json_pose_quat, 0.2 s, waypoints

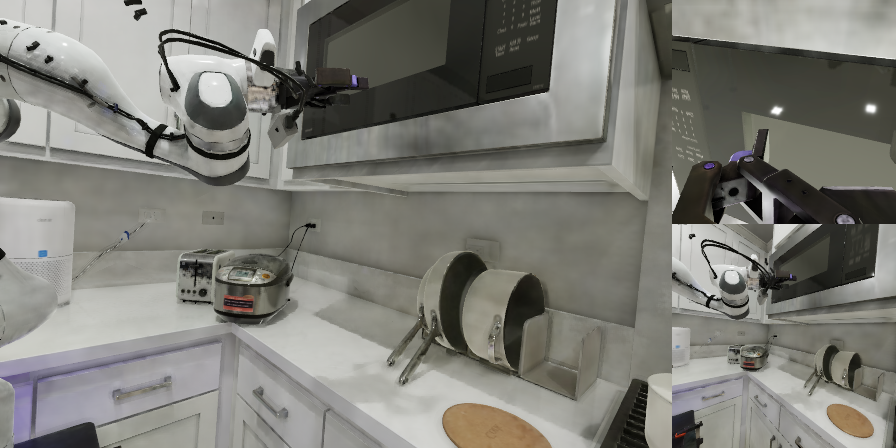R 524 -251 632, 90 -41 14, 41 91 0, 87. Camera 56 -704 389, 69 72 -3, 72 -69 8
{"arm": {"position": [0.524, -0.251, 0.632], "rotation": [0.737, 0.138, 0.642, -0.159], "gripper": 0.087}}

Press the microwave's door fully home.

{"arm": {"position": [0.503, -0.244, 0.628], "rotation": [0.738, 0.141, 0.641, -0.157]}}
